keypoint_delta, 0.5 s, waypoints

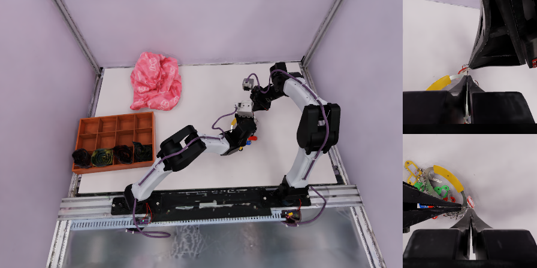R 239 851 580, -58 80 14, 27 3 96, 2. L 224 866 555, 34 15 93, 91 -32 -28, 2. Camera 947, 0 89 47, 100 0 0

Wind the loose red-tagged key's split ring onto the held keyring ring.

R499486503506503512504502503 L494492505501496499511498496
